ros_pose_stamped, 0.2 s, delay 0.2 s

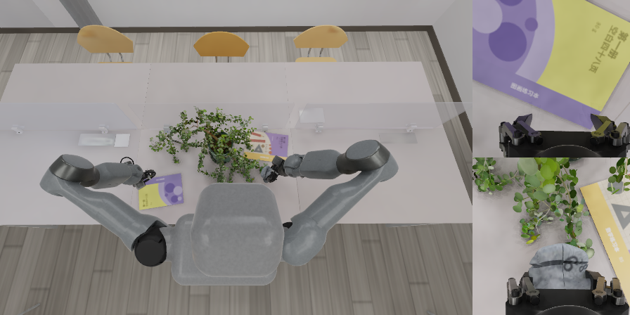R 358 -219 83, 13 26 -96, 89 -46 0, 70. L 343 484 36, 14 9 -99, -56 83 -1, 89. Camera 12 -38 1338, 33 0 -94, -1 -100 0
right_pose: {position: {x: 0.3583, y: -0.2186, z: 0.0830}, orientation: {x: -0.844, y: -0.515, z: -0.125, w: 0.078}}
right_gripper: {position: 0.0700}
left_pose: {position: {x: 0.3426, y: 0.4836, z: 0.0364}, orientation: {x: -0.292, y: 0.953, z: 0.020, w: 0.081}}
left_gripper: {position: 0.0894}

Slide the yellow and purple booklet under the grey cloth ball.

right_pose: {position: {x: 0.3585, y: -0.2185, z: 0.0831}, orientation: {x: -0.844, y: -0.516, z: -0.126, w: 0.079}}
right_gripper: {position: 0.0634}
left_pose: {position: {x: 0.3132, y: 0.5131, z: 0.0376}, orientation: {x: -0.503, y: 0.861, z: 0.023, w: 0.068}}
